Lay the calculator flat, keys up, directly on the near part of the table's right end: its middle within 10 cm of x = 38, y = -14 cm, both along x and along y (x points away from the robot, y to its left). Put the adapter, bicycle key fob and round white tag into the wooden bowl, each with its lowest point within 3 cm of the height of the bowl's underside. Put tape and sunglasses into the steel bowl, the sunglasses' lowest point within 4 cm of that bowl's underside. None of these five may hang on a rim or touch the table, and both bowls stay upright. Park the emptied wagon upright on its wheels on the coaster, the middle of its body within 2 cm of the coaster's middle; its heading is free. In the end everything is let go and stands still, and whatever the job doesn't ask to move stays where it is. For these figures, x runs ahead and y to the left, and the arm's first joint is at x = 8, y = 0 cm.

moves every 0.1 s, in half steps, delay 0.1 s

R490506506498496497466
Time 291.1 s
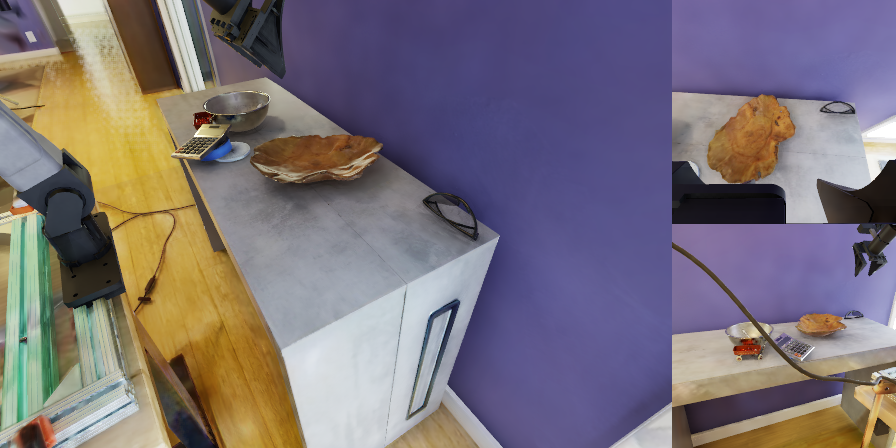C540 R475536391561568540556499417074

R481510511496490493466
R460522523494478485479
R441540530489470481500
R430556534482464478505
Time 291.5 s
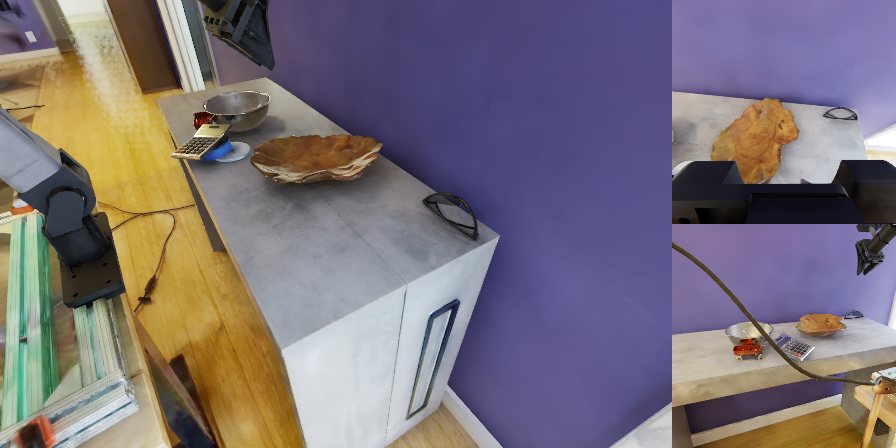C540 R469536395562564546562496422042

R433556536482462473500
R459540526485474479500
R463538524486474476500
R460538528486472471500
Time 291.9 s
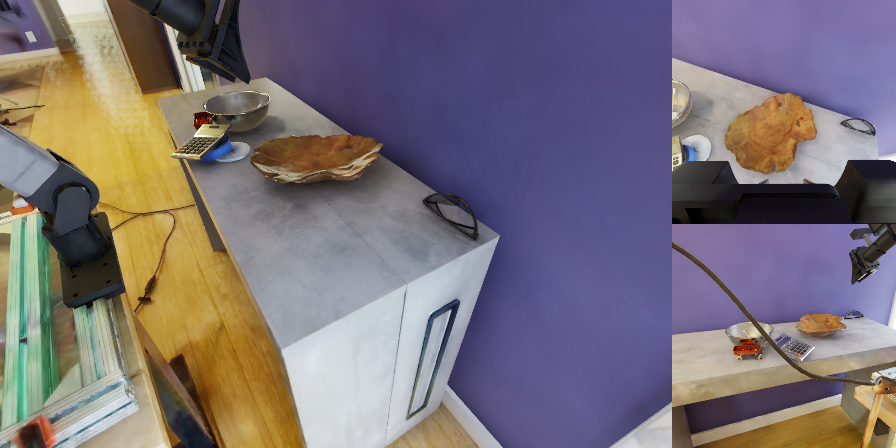C540 R459541401560560553574484434040

R461540520487474478500
R455544522484472477500
R455542526485472474500
R461540520485476479500
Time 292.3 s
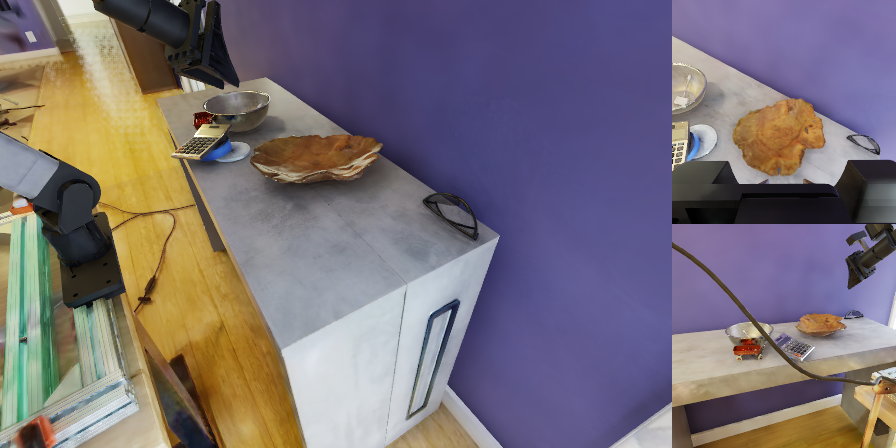C540 R451546406557556560581473448040

R456544523484474477500
R456542523484472472500
R462540518486478476500
R455542522486474476500
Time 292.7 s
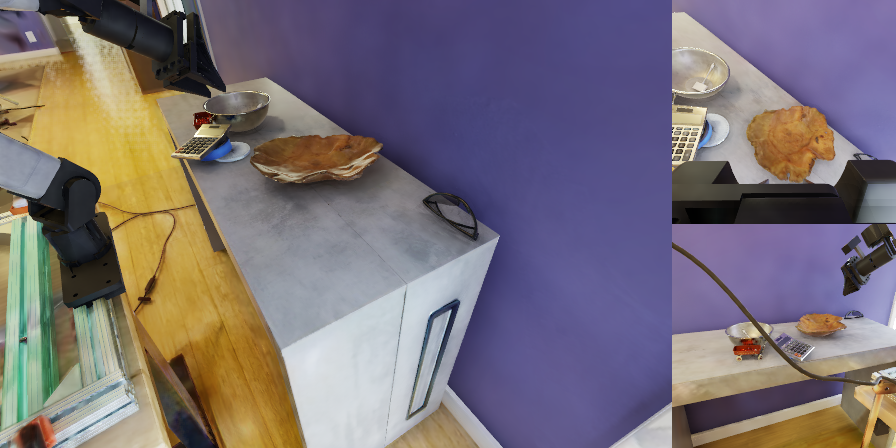C540 R441551412552554566585462464040

R456542523486474471500
R463540519486478476500
R456546521485474474500
R457550525484472472500
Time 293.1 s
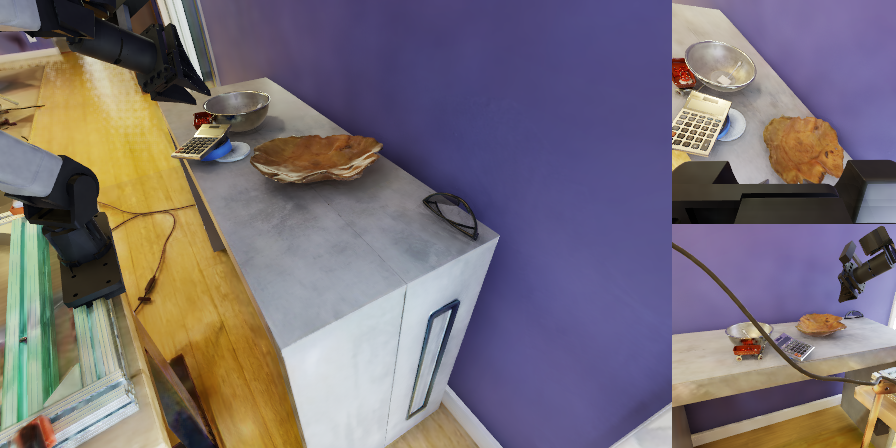C540 R434553416549549572584452476040

R463552519482476478500
R455558522480472474500
R454554524481472472500
R460550519483476475500
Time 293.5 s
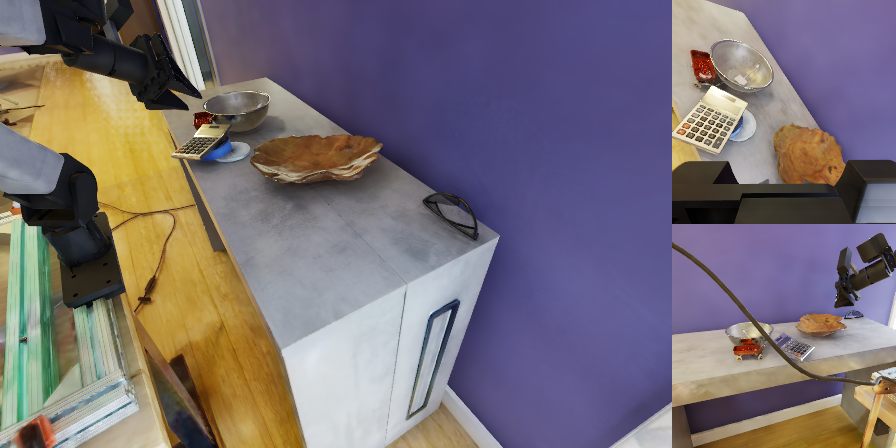C540 R425558422543548577581442491040

R455554522482472473500
R453554523483472471500
R459550517485476474500
R456554516483474475500
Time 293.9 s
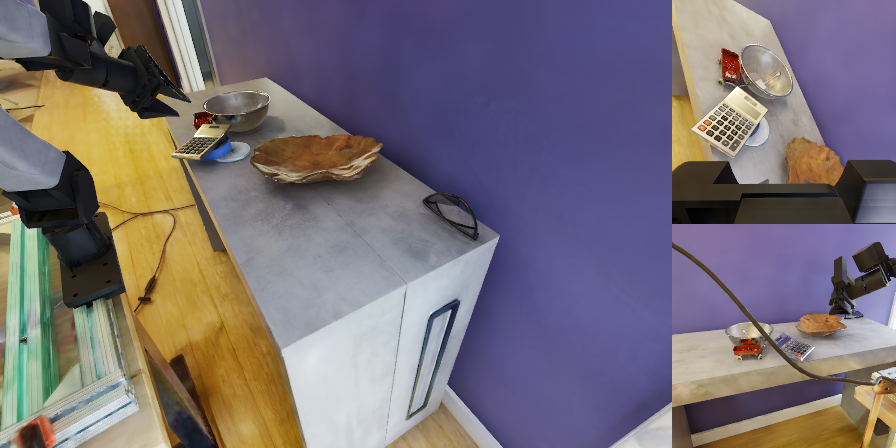C540 R416563427536548580574433507040

R465546516485476474500
R462548518485474474500
R472542507486480480500
R480538502489484481500
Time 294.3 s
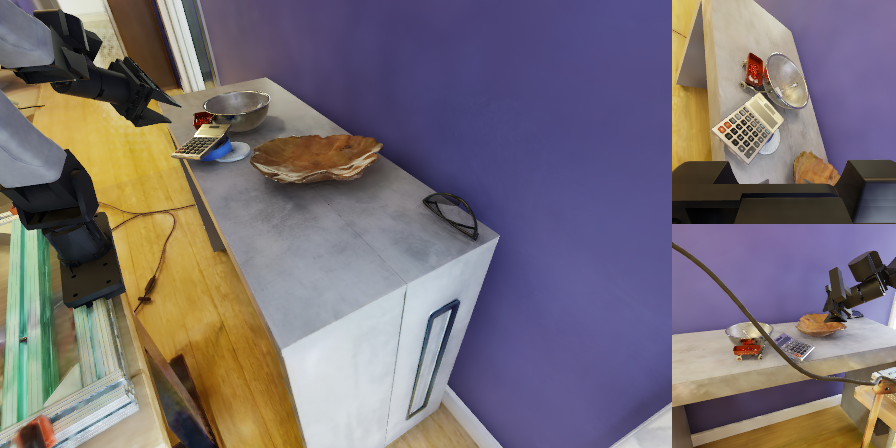C540 R409566431530547583567427517040

R482536501487486482500
R481544499486486483500
R482544497486486483500
R487538498487488485500
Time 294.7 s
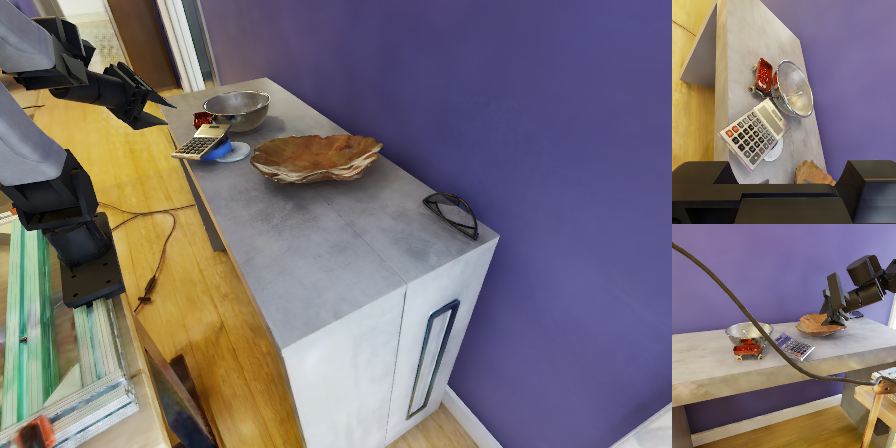C540 R406568433528547584562424522040

R487536498489490485500
R488538495488490486500
R486536496488490486500
R490532494489490488500
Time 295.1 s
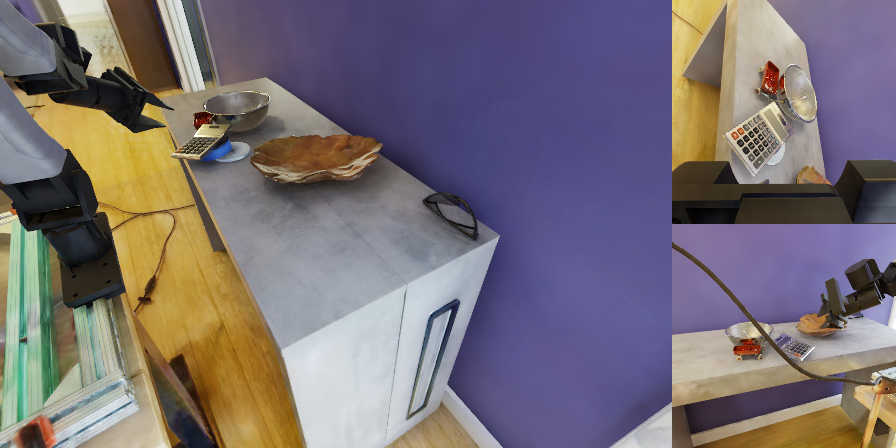C540 R404569434526547584558423525040

R496528493490494490500
R499526491491496492500
R499526491492496493500
R499526491492496493500
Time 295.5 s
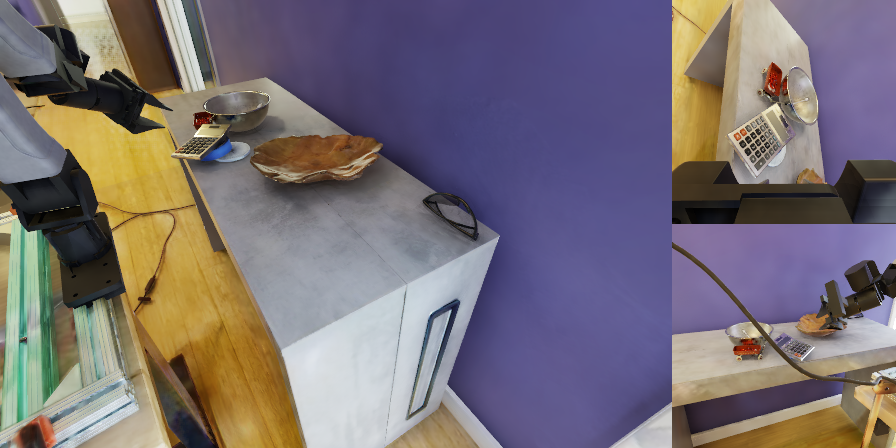C540 R403570435525547584556422527040

R499528491492496493500
R500526488490496494500
R502522487493498495500
R501512490494500497500
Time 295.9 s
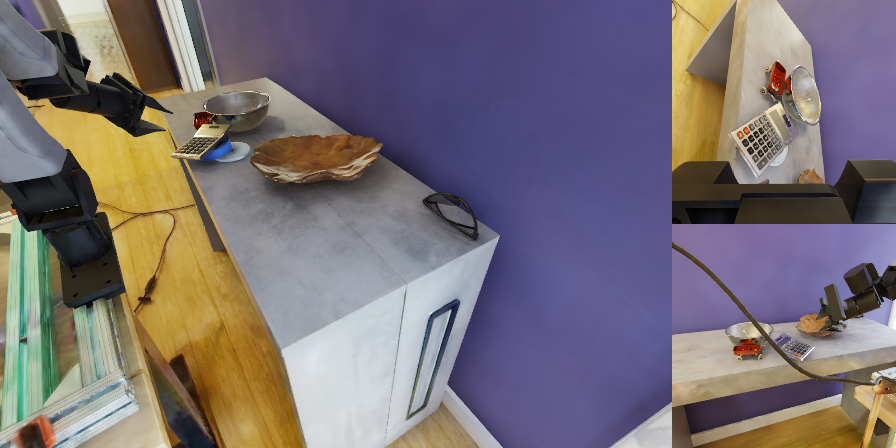C540 R403572434525549584554421530040

R501508495
R501504497
R502504496
R502502496
hold
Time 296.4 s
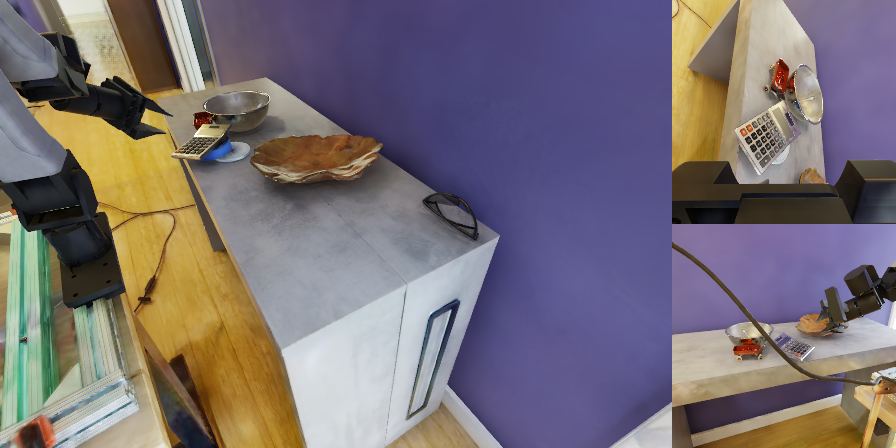C540 R403573434525549583554421531040

hold
hold
R500510500497498495500
R501516502498496489500
R499528505497490479500
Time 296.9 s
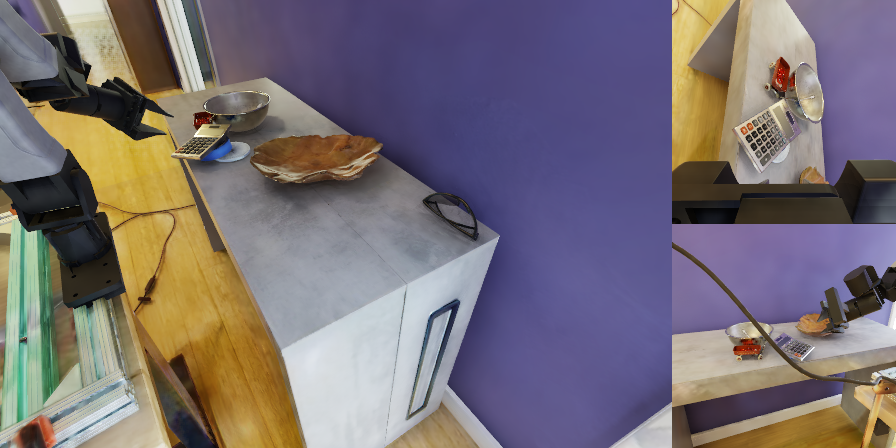C540 R403574433526551582552421532040

R499534510500486472500
R498538517502482464500
R498536524505480458500
R496528530509478456500
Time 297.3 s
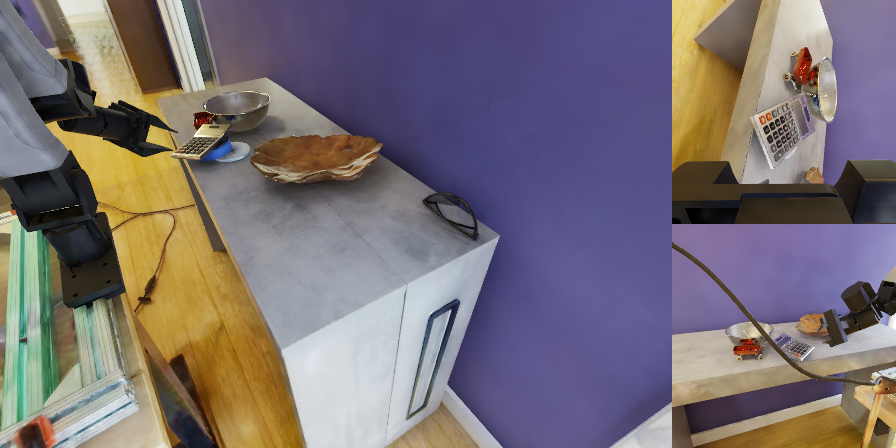C540 R403584432529554579537417543040

R495520535513478458500
R494494534518484471500
R492488535520486475500
R492484535520486479500
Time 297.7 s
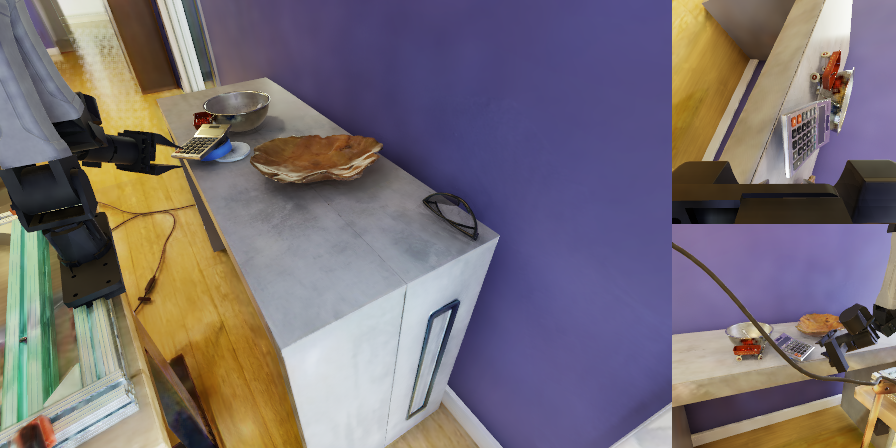C540 R403594433531551580513414549040

R494496529516486479500
R495490524514490485500
R495484524516494491500
R493484525517496497500
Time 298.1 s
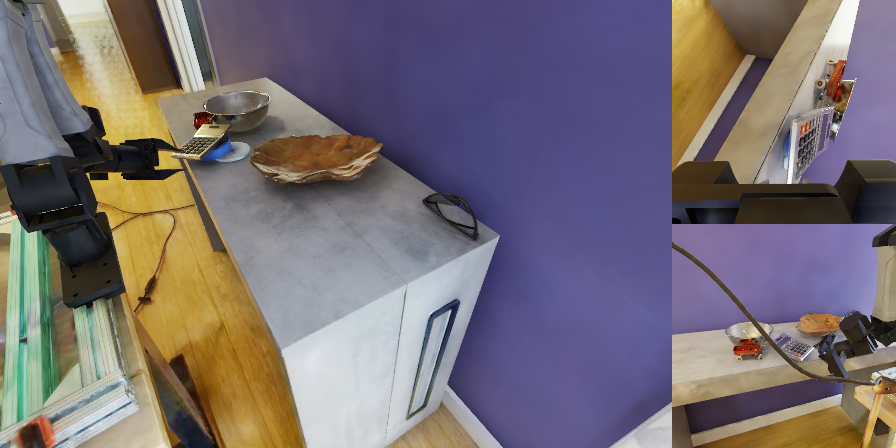C540 R403597435532547582501413549040

R494492522515496498500
R494496522513498499500
R493494525514498501500
R493492527514498501500
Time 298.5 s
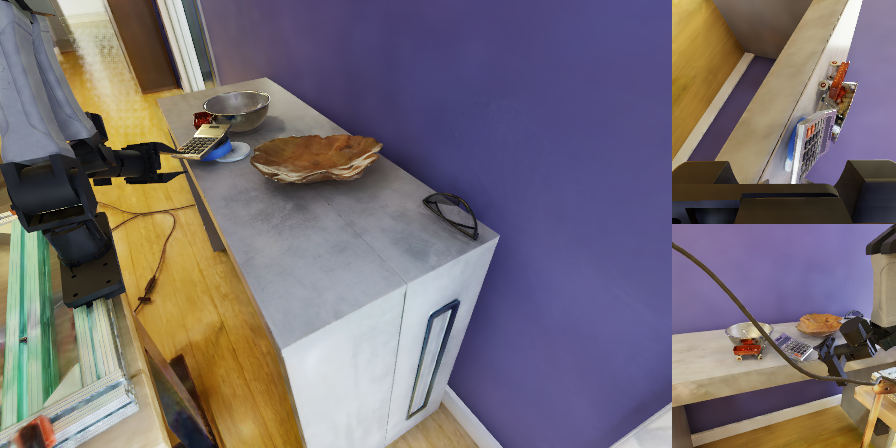C540 R403600435532547582498413550040

R493486527515498503500
R493482525515498503500
R494478522514498504500
R494480522514500504500
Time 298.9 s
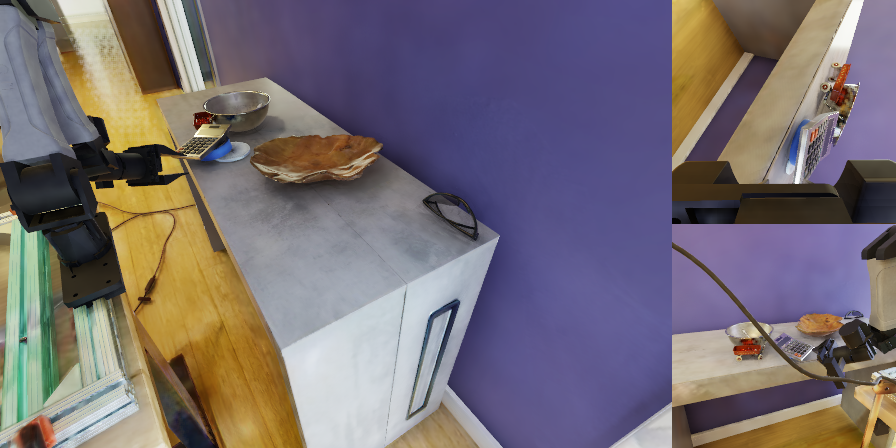C540 R403600435532546583497413549040

R495482519512500505500
R495482519512500505500
R496484516511500503500
R497488511508500502500
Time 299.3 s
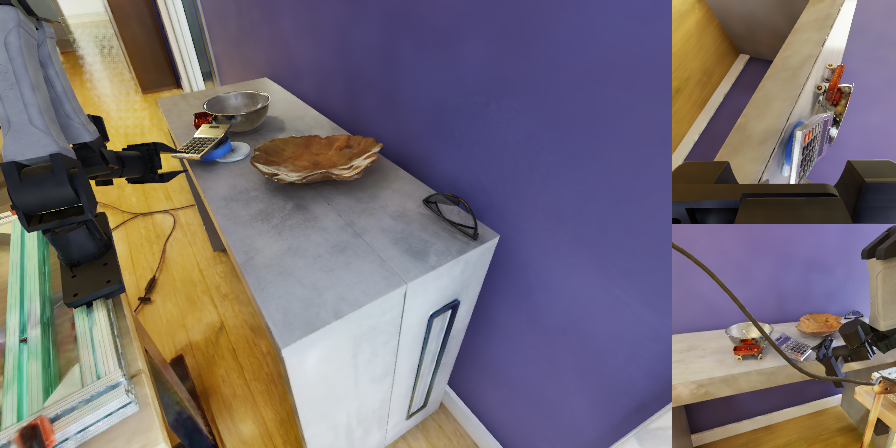C540 R402599437531543585498411546040

R499494505
hold
hold
hold
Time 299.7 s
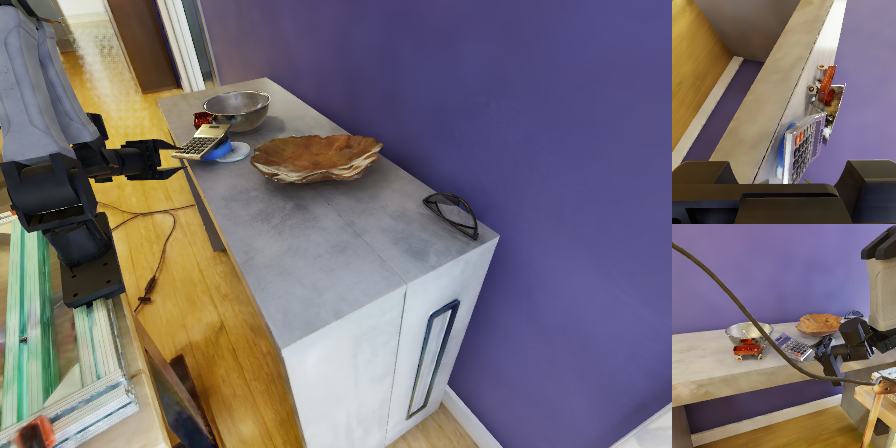C540 R402598438531541586498410543040

hold
R505502509
R508502521
R509502532
R512504532
R509510527493496500500
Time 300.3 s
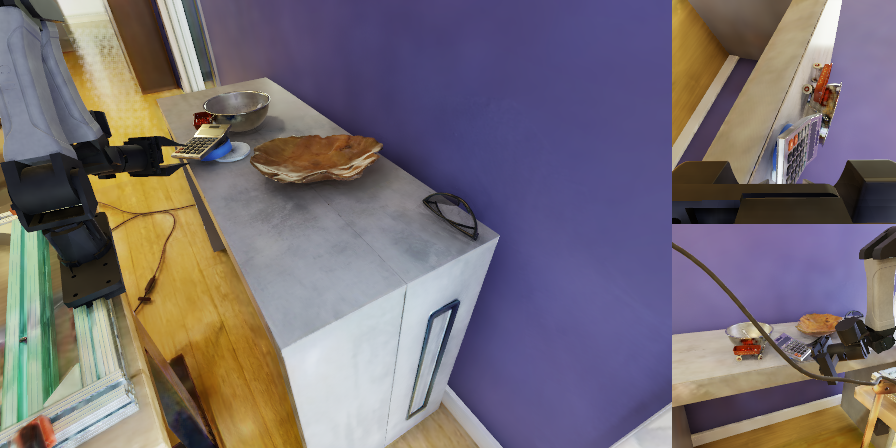C540 R403596442532538587499409541040

R504516514490494499500
R500520512488494500500
R500522512488494500500
R502520515488494500500
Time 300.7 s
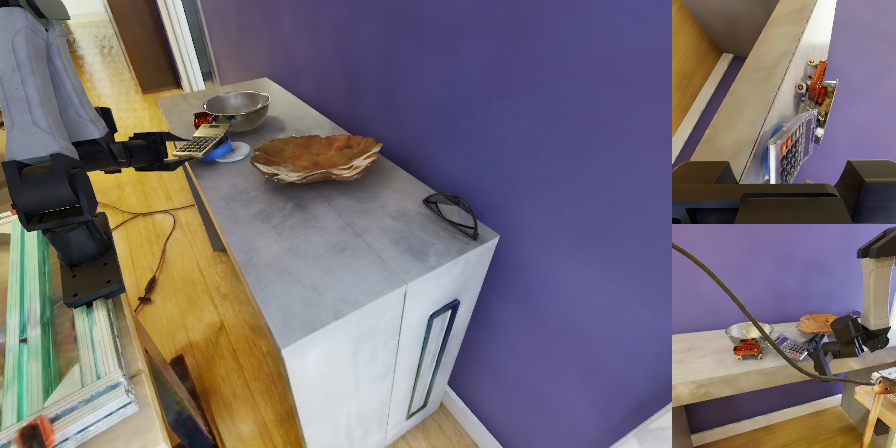C540 R404595445533537587499408539040

R502520515488494500500
R502520515488494500500
R500520512488494500500
R499522505488494500500
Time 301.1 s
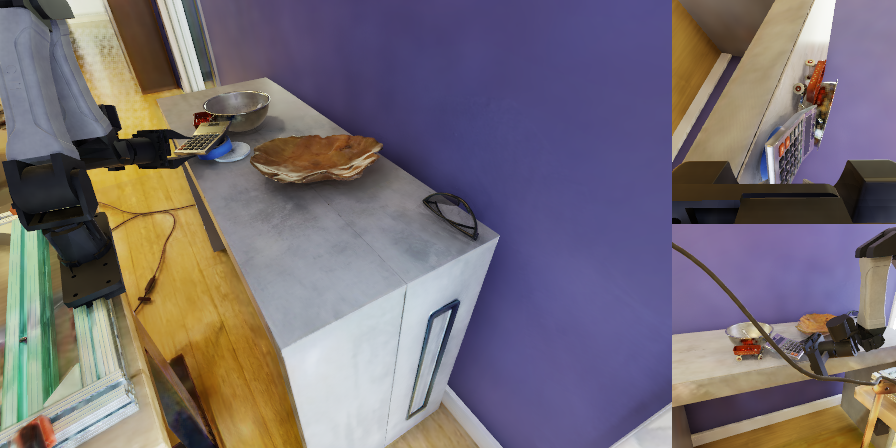C540 R405595448533537587499408539040

R498522501488494500500
R498522497488494500500
R498520497488494500500
R498520497488494500500
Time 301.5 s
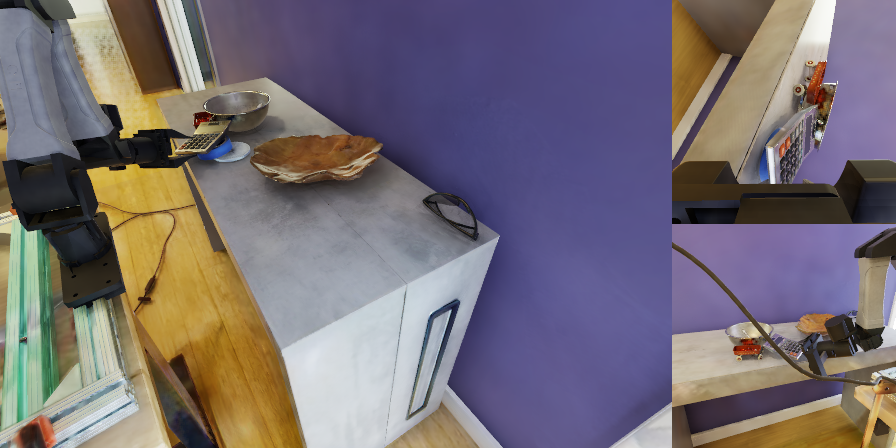C540 R405596449533537587499408540040

R498518497488496500500
R498514497493498500500
R499506498
hold
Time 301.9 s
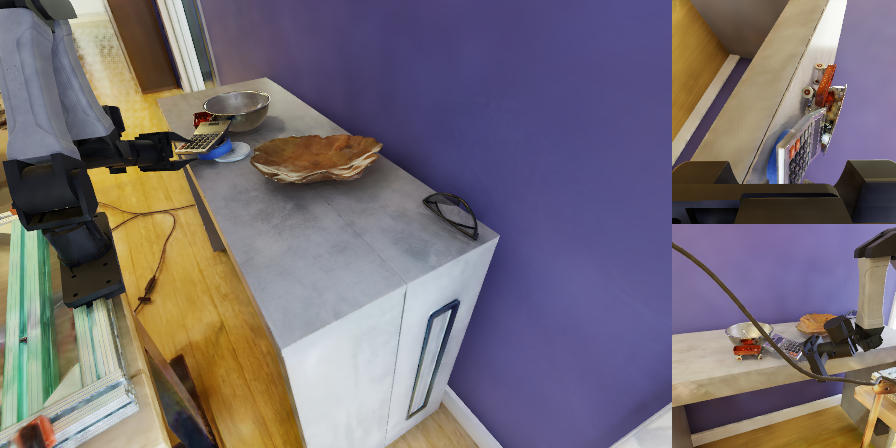C540 R405598448531541586498410544040

hold
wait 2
R499498505
R498498508504500500500
R494500513507498496500
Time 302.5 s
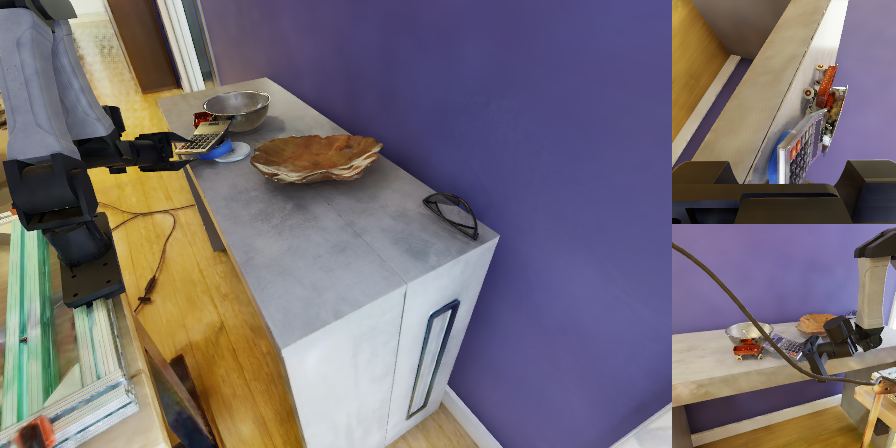C540 R405598449531541586498410544040

R495502515510498494500
R493496516511498496500
R490484519517498497500
R489476525521498497500
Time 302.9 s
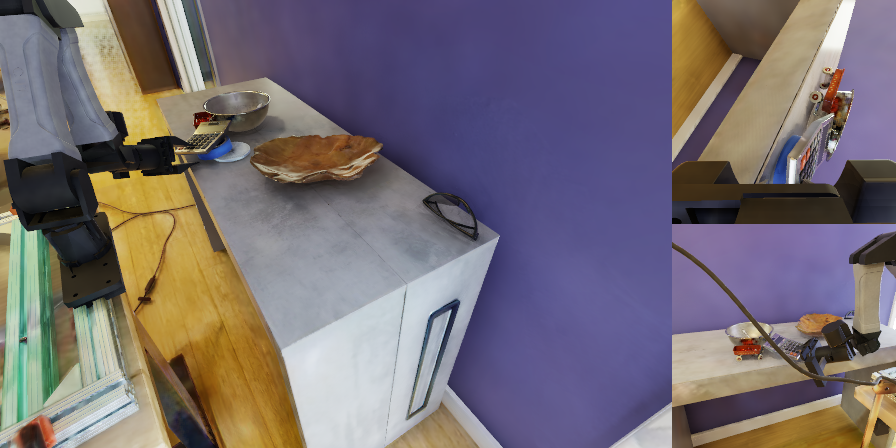C540 R405601450531541586495411545040

R489478525521498497500
R490480522520500495500
R492478514517500497500
R493478508515502498500
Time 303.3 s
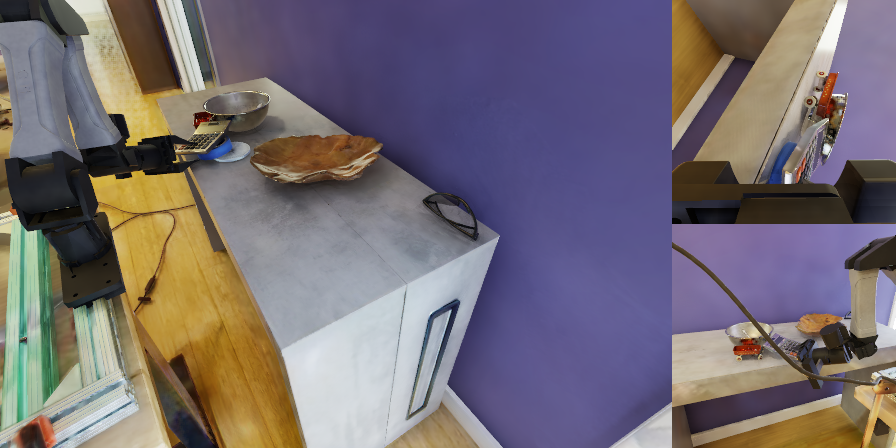C540 R404601453531536588493409540040

R495478503512502500500
R495480503512502500500
R495482503512502500500
R495482503512502500500
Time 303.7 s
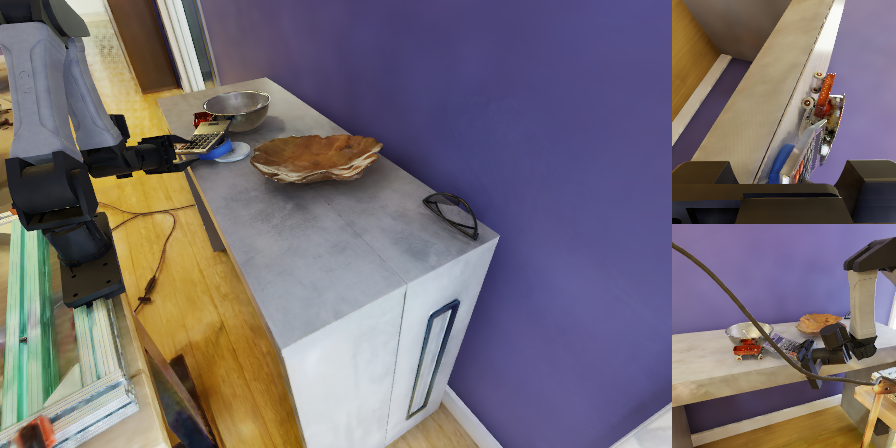C540 R404601454531535589492408539040

R497484502509502499500
R498488501507502500500
R502492499
R502496499
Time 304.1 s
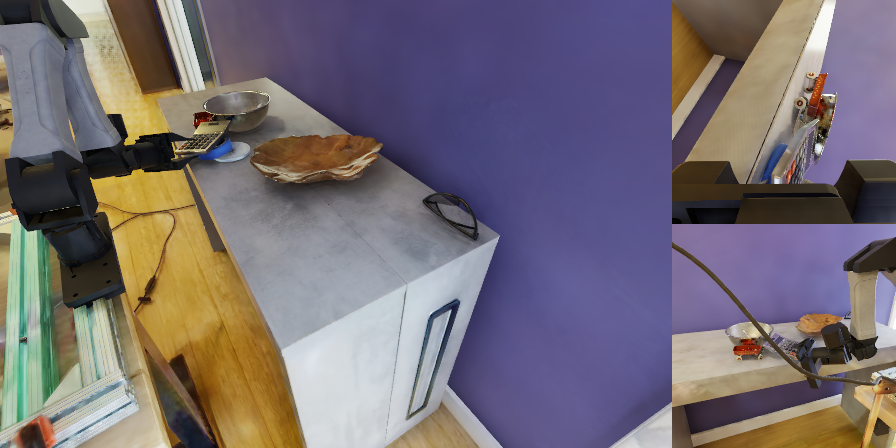C540 R403599454531531590493407535040

hold
hold
hold
R501496497497500499460
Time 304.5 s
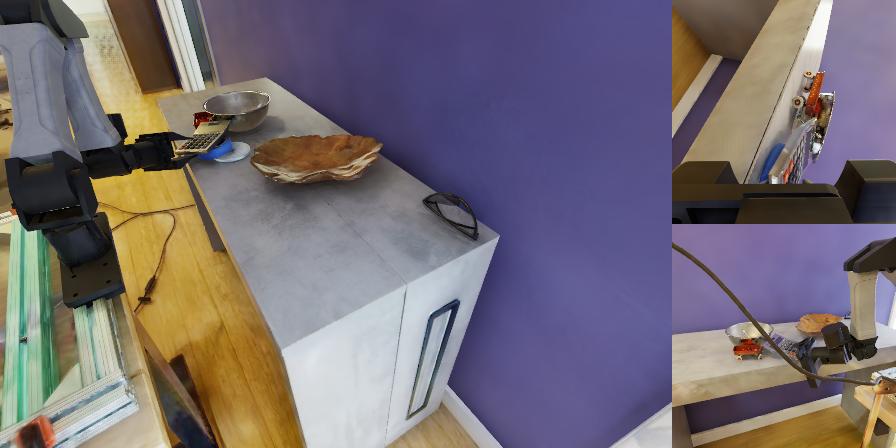C540 R403598454531531590493406534040

R500488496498500501460
R499480494498500501474
R501480490495500499486
R502480483490500499487
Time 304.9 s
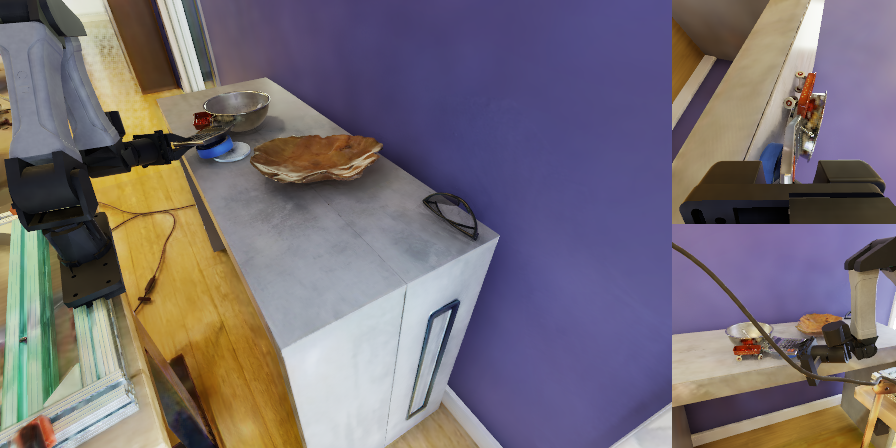C540 R402594455531527591493405530011

R502480476488500500489
R498464469491500501489
R495450464495502503489
R499436462503502512490
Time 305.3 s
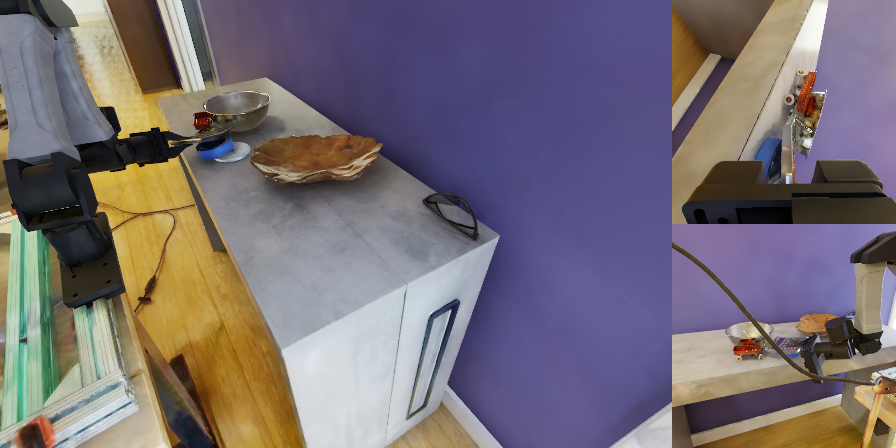C540 R402593451531531590491407535011

R504428463505502520490
R514430464507502528490
R515436466507500533490
R509464476504498528490
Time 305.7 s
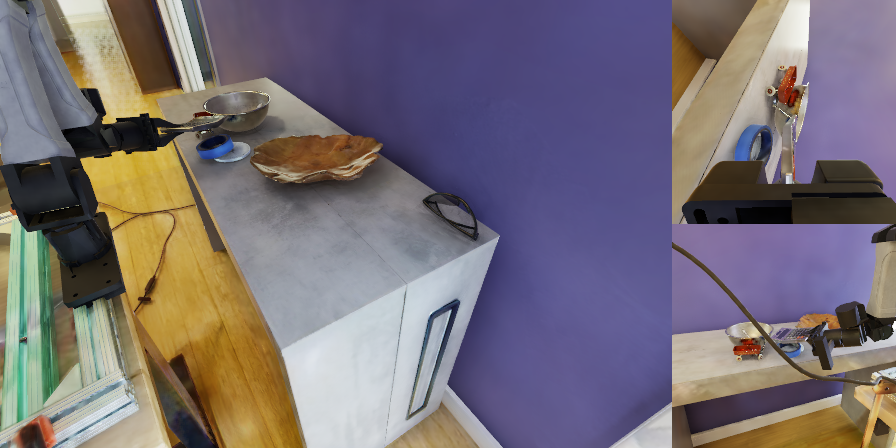C540 R402579445529528592500404529011

R507490484498498520490
R504510491493498511490
R502512492491498508490
R503504494495498507490
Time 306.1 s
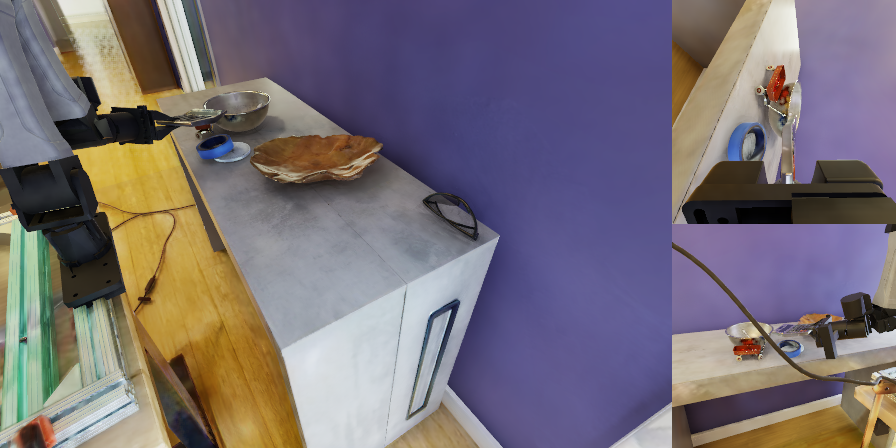C540 R403578444528529592505404529011

R504500495497498506490
R503496498
R502496499
hold
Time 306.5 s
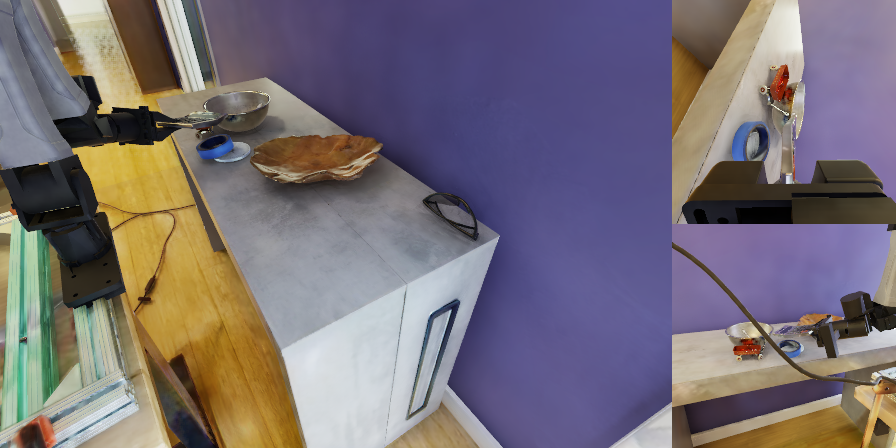C540 R403578444526531591508405530011

hold
hold
hold
hold
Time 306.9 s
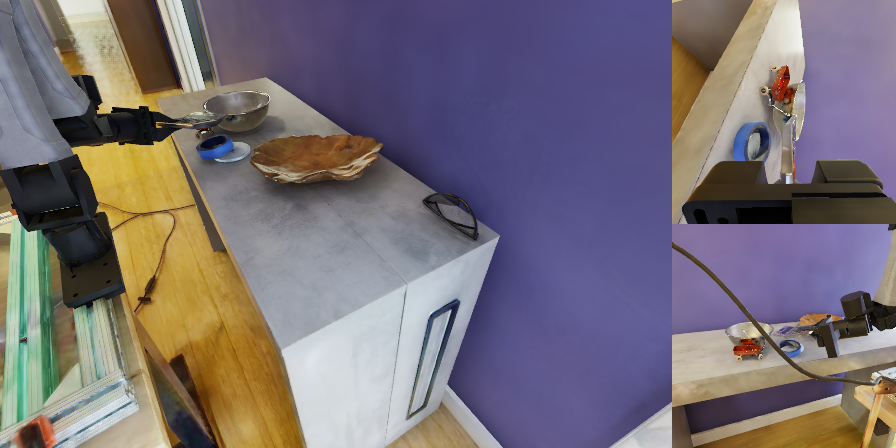C540 R403578443526532591508405531011

hold
R510496494502506499490
R520496486502512499490
R540494470503526498490
R560492456503540498490
R577492441504552495490
R588492433504560495490
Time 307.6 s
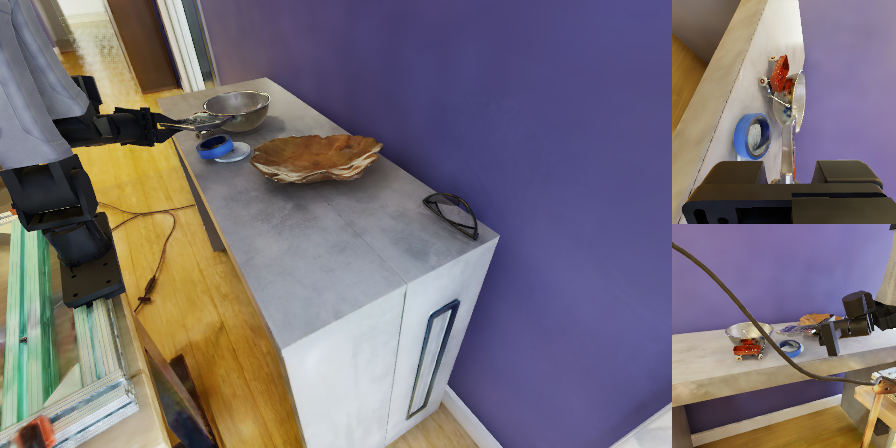C540 R409578439536531588512405529011

R568496446502548496490
R569496444501548495490
R573496439501552495490
R558496448501542495490
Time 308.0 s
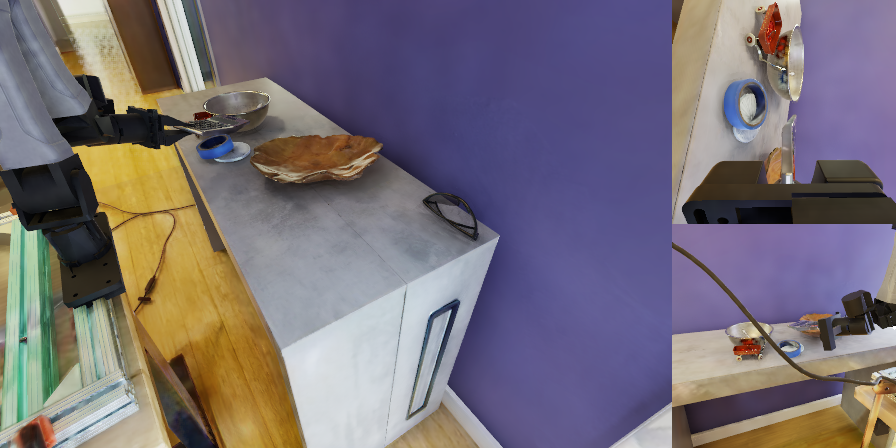C540 R418577433554529579517404524011

R564496442500546493490
R565496437500548493490
R556496445499542494490
R562496439500544496490
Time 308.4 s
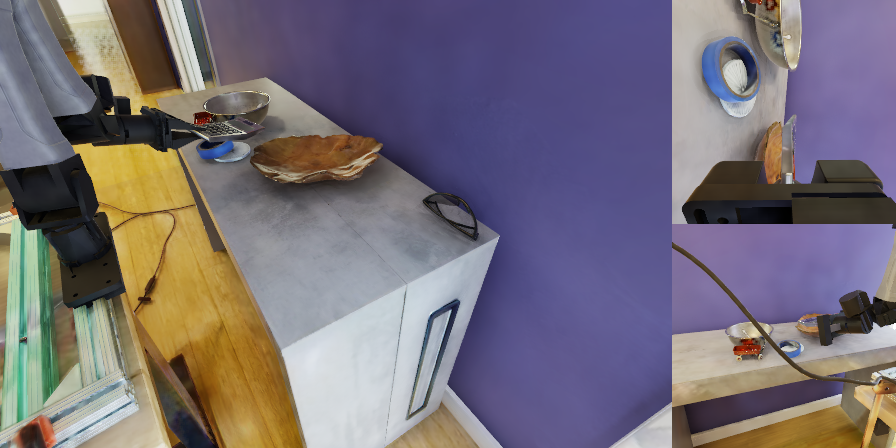C540 R428576426569528567520404519011

R561494434500546496490
R555496443500542496490
R557496435499544494490
R556496433499544494490
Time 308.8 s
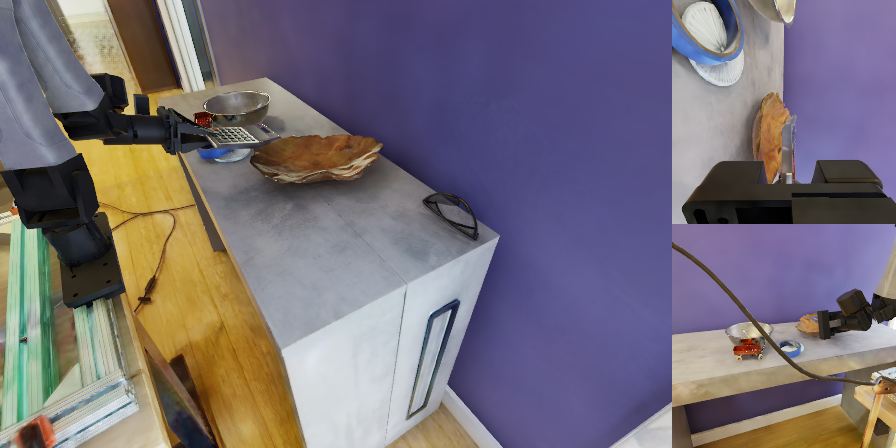C540 R436576418580528553523404515011

R553494437499540494490
R555492431499542494490
R554494425499540494490
R554494422499540494490
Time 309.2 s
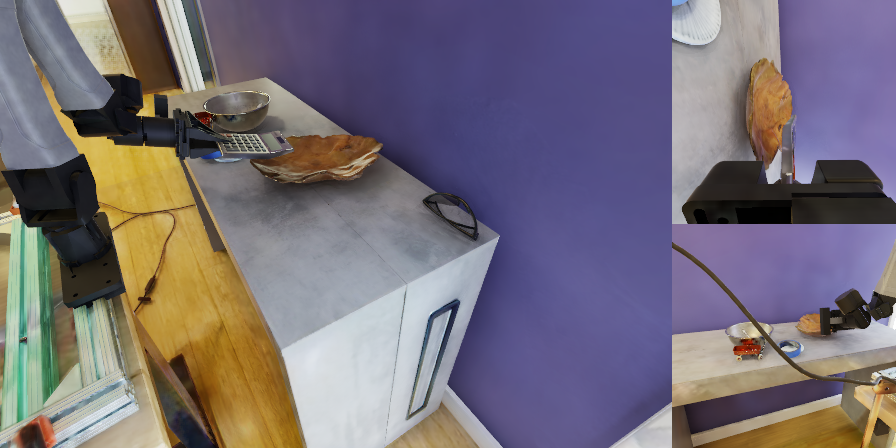C540 R444576411588528539525404510011

R553498416497540495490
R551500413496538498490
R552500410495538499490
R538498430494528497490
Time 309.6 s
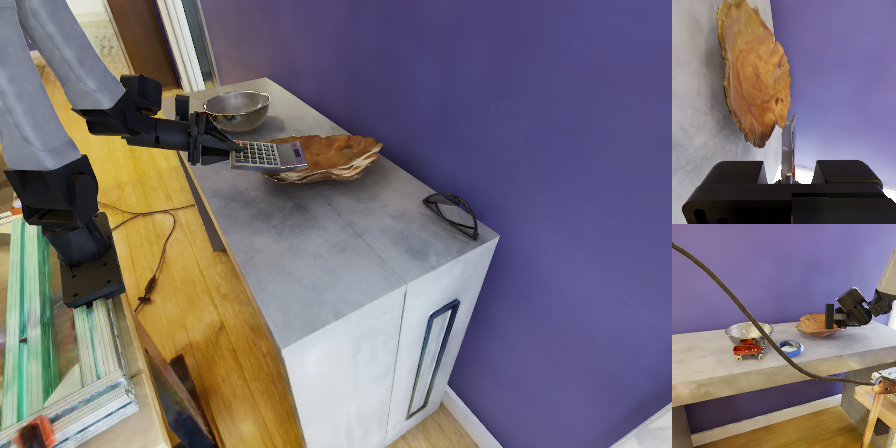C540 R455576398594528520528404503011

R533500430494526497490
R534504427493524500490
R541502416496526500490
R534500439497520499490
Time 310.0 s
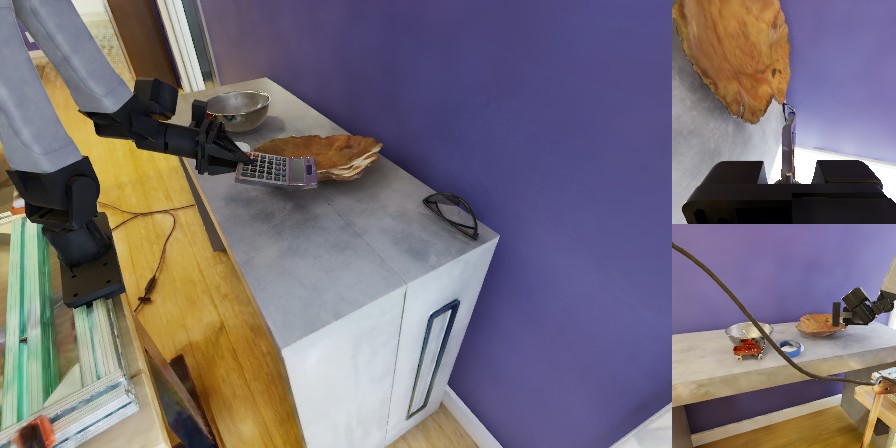C540 R461577385596529505529404501011

R533500446498516501490
R536500451500514500490
R544500437501516502490
R536496451500512500490
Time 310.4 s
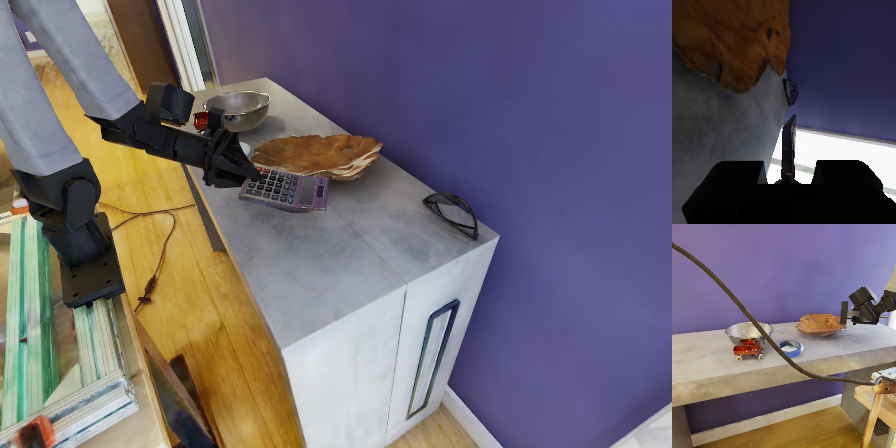C540 R467578373595531493531405498011

R536500458500510500490
R540506458502510499490
R538510462502508499490
R532526463498506501490
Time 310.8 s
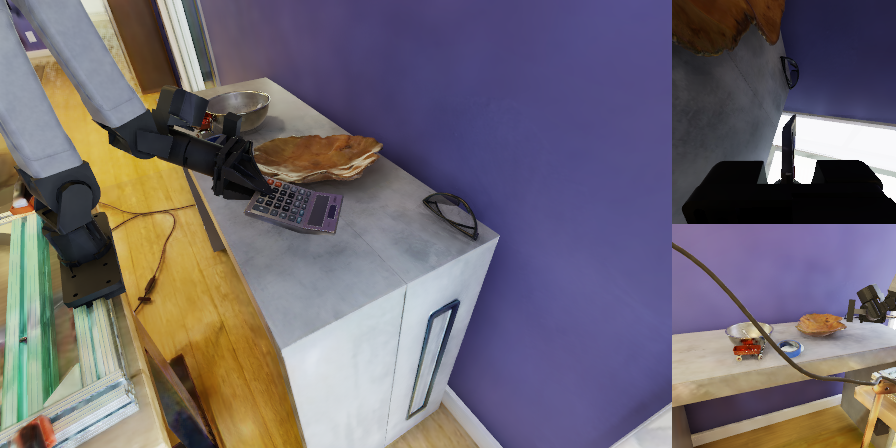C540 R472579365593532485532405494011

R525540476497502502490
R524552486
R522554490
R518546499502494496490
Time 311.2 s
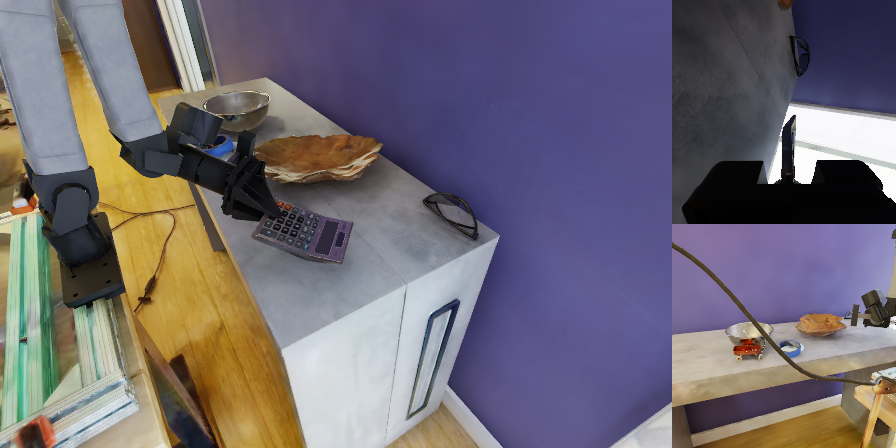C540 R475587359591536480535407495011

R516536504505494493490
R517514509506496490490
R515514510504496491490
R513514511504498491490
